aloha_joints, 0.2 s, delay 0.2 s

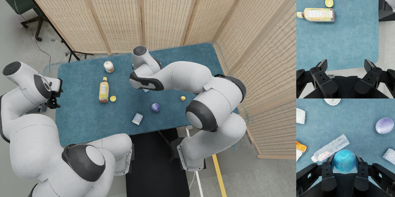R joints 17 9 18 -126 -4 135 82, 450 61 170, 0 0 -100, -100 0 0, 46. L joints 15 -28 27 -142 14 116 78, 293 535 304, 0 0 -100, -100 1 0, 85. Camera -37 44 1114, 35 -2 -94, -5 -100 0
[0.253, -0.493, 0.474, -2.479, 0.242, 2.025, 1.360, 1.00, 0.294, 0.161, 0.315, -2.206, -0.068, 2.362, 1.433, 0.54]

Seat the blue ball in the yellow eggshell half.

[0.253, -0.493, 0.474, -2.479, 0.242, 2.025, 1.359, 1.00, 0.426, 0.294, 0.360, -2.034, -0.136, 2.306, 1.645, 0.54]
